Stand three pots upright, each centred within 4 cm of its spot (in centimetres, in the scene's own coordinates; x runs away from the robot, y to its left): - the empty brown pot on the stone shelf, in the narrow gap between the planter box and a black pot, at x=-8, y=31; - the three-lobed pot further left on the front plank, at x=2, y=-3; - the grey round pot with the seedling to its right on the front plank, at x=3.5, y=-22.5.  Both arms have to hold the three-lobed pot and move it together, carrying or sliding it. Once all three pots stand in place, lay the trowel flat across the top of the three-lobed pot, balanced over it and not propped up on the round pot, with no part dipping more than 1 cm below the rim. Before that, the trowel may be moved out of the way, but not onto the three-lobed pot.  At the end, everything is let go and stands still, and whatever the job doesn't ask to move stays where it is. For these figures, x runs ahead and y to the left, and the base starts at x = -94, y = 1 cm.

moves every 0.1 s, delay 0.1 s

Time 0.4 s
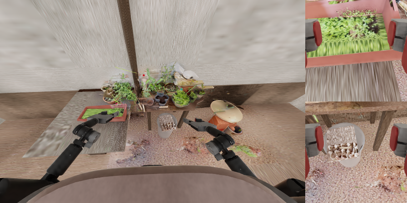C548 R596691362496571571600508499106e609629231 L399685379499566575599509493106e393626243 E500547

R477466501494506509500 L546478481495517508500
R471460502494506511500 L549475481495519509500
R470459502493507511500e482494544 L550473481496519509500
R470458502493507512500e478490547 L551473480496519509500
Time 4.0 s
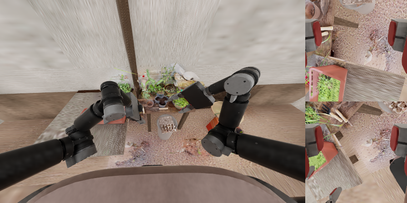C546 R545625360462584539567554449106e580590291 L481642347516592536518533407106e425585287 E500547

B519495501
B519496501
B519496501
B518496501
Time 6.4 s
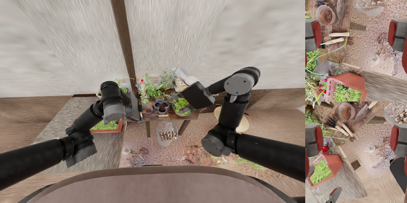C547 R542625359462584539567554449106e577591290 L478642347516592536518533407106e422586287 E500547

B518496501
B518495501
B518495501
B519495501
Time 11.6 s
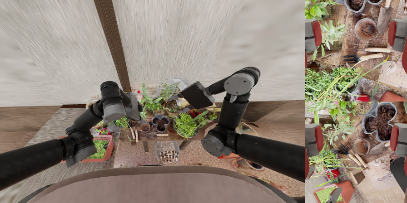C546 R540627361463584540566554447106e573592292 L475643351517592535515533407106e418587292 E500547

hold
hold
R500507500e499506500 L500507500e501506500
R500514500e499513500 L500514500e501513500
R500518499e499517502 L500517499e501517502
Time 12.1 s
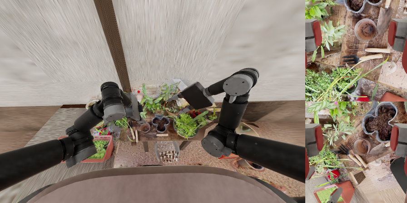C546 R540628361463584540566554447106e573594291 L476645351517592535515533407106e418588292 E500547

R500518499e499519505 L500517499e501519504
R500518500e499520506 L500519500e501521504
R500518500e499519505 L500519500e501520503
R500518500e498519506 L500518500e502520504
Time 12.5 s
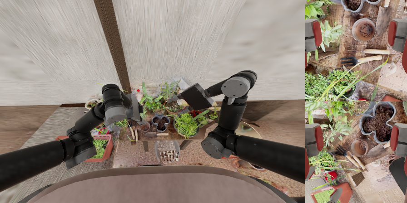C547 R542631358463584540566554447106e576596288 L478647347517592535515533407106e421590288 E500547

R500519500e498521506 L500518501e502521505
R500518500e498520505 L500518500e501520504
R500517500e498519507 L500518499e502520505
R500518500e498521507 L500519500e502522505
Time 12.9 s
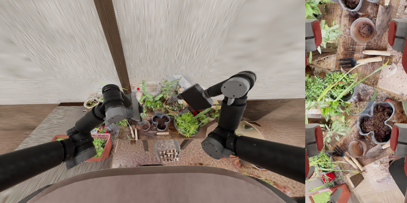C546 R542630361463584539566554448106e576595290 L478646349517592535516533407106e421589289 E500547

R500519500e498520505 L500518500e502520504
R500518500e498520507 L500517500e502520505
R500519500e498521507 L500518501e502522505
R500518500e498520506 L500518500e502521504
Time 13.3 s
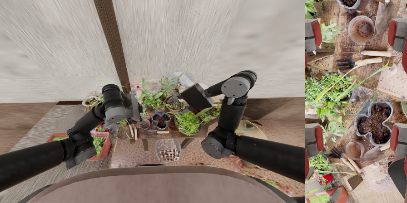C547 R542630360462584539568554449106e578595290 L478646347516592536518533407106e423589286 E500547

R500518500e499519505 L500519500e501520503
R500518500e499519506 L500518500e501520505
R500519500e498521506 L500519500e502521505
R500518500e498520505 L500518500e502520504
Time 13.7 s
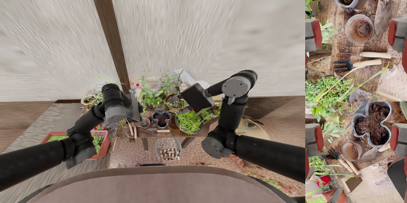C547 R542630357463584540566554448106e577595287 L478646346517592535516533407106e421590286 E500547

R499517500e498519507 L500517499e502520505
R500518500e498521507 L500519500e502521505
R500518500e498520506 L500519501e502521504
R500518500e498520507 L500517500e502520505
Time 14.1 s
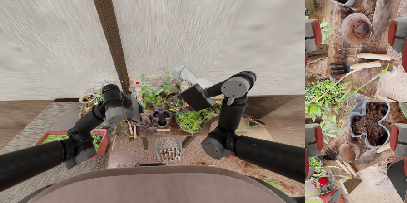C546 R547633357463584539567554448106e582598286 L484649345517592535517533407106e427592285 E500547

R500519500e498521507 L500518500e502521506
R500518500e498520506 L500518500e502521504
R500517500e498520508 L500518499e502521505
R500518501e498521508 L500519500e502522506
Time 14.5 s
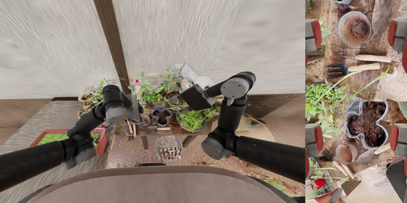C547 R542631361463584539566554448106e576595290 L478647349517592535516533407106e421590289 E500547

R500519500e498521506 L500518501e502521505
R500518500e498520505 L500518501e502520504
R500517500e498519507 L500518500e502520505
R500518500e498521507 L500519500e502522505
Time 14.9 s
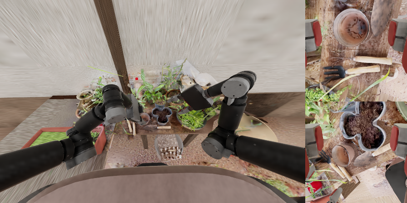C547 R544629361463584539566554448106e579594290 L480645349517592535516533407106e423588289 E500547

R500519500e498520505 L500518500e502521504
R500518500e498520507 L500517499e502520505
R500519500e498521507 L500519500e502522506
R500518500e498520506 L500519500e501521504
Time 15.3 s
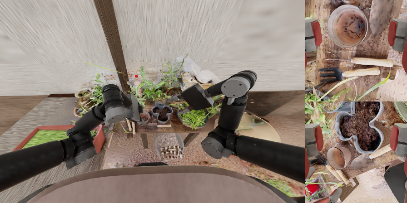C546 R545627360463584539567554449106e581592290 L481644348516592536517533407106e425587287 E500547

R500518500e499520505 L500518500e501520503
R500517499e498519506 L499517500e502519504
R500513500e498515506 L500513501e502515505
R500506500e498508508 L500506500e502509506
